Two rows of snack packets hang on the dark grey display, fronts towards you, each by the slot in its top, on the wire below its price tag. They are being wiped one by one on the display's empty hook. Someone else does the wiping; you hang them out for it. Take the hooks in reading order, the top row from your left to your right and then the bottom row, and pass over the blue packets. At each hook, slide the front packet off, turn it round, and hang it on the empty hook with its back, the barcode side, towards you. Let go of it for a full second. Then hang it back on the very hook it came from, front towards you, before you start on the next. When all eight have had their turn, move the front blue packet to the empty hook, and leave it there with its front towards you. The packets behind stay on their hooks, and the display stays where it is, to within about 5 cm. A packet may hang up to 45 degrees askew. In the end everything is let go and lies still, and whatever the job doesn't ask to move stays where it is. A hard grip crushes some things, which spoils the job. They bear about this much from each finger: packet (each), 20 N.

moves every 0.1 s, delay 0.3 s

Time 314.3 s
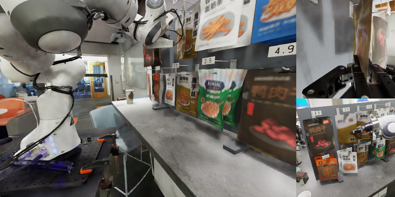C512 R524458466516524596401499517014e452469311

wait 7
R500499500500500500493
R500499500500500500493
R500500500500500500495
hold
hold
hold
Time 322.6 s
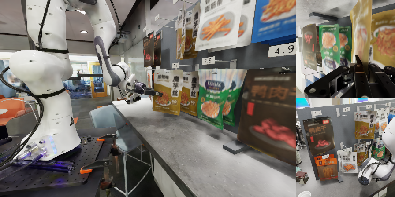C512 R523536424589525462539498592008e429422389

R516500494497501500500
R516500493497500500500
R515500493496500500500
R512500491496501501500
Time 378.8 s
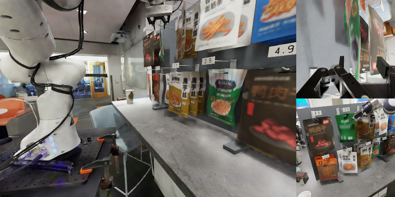C512 R523433465515549586402499518055e446448322

R501501500499501499491
hold
hold
hold
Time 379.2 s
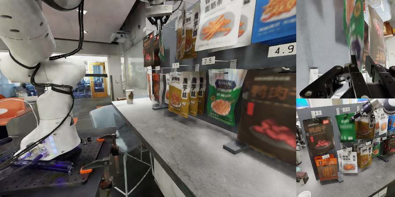C512 R523433465515550586402499518022e446448322

R501499498
R501499498
R501499498
hold
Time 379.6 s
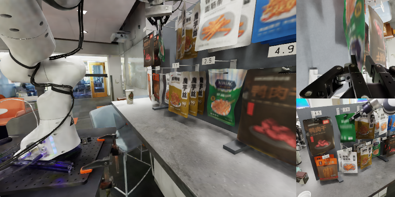C512 R523433465515550585402500518022e446447323

hold
hold
hold
hold
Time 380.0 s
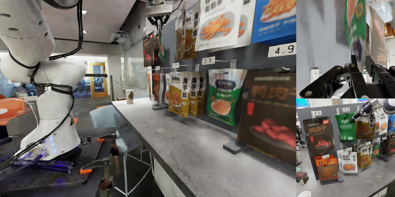C512 R523433464516550585402500518022e445447322

R499500501501500500493
R499500501501500500493
R499500501501500500495
hold
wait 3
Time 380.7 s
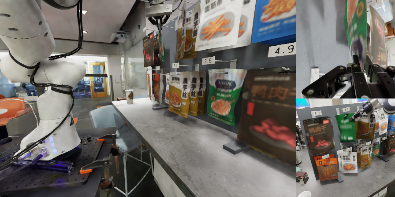C512 R524433465516550585402500519015e445447322

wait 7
R500500499500500501493
R500500499500500501493
R500500500500500501495
hold
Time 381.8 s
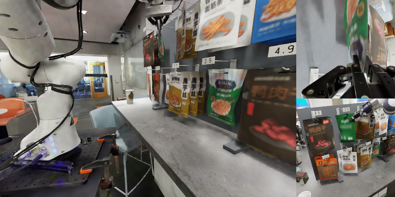C512 R523433465516550585402500519014e445447322

hold
hold
hold
hold
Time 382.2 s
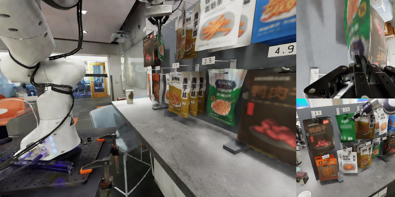C512 R523433465516550585402500519009e445447322

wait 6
R498498499
R496496497
R490494495
R485492492
R477492489
R472493487
R468495485
R466497484
R465498483500502499500
